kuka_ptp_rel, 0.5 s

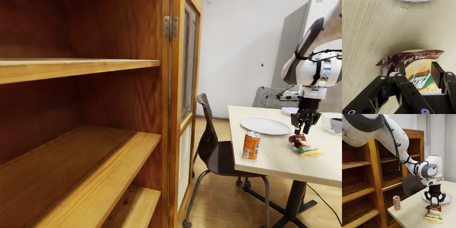R joints -16 46 -21 -95 20 136 139, 559 -386 72, -1 0 -100, -13 -99 0, 43. Camera 94 407 385, 90 -31 -31, -32 -95 0

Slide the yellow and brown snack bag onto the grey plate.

PTP_REL {A1 -0.36, A2 1.37, A3 0.44, A4 0.59, A5 0.34, A6 0.80, A7 -0.15}
GRIP(43.1)
